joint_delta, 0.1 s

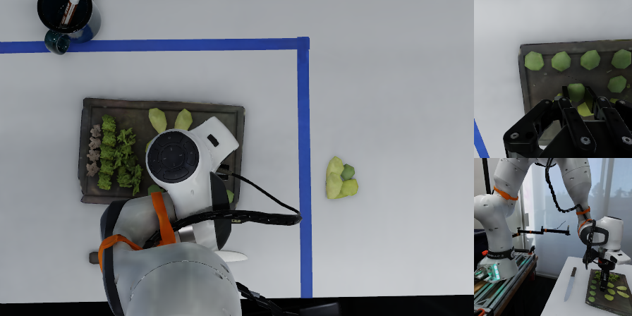R joints 8 30 -3 -132 2 162 17, 508 39 51, -2 0 -100, 24 97 0, 30. Camera 450 -32 1117, 7 -1 -100, -15 -99 0

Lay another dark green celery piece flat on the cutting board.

R515518504508498520509470
